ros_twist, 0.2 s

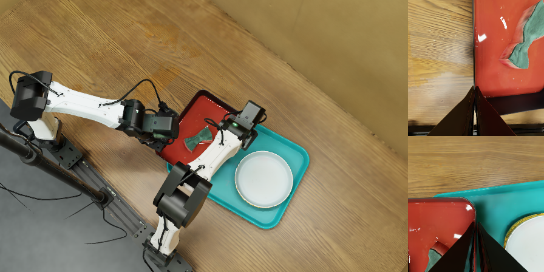R 435 -156 84, 33 21 -92, 16 -97 -16, 3. L 236 -6 94, 21 -8 -98, 16 -98 11, 3. Camera 67 -370 1301, 22 22 -95, 70 -71 0

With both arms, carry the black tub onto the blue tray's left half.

right_twist: {linear: {x: 0.036, y: -0.112, z: 0.003}, angular: {x: 0.00, y: -0.04, z: 0.08}}
right_gripper: {position: 0.000}
left_twist: {linear: {x: 0.022, y: -0.130, z: -0.002}, angular: {x: 0.01, y: 0.02, z: 0.08}}
left_gripper: {position: 0.000}
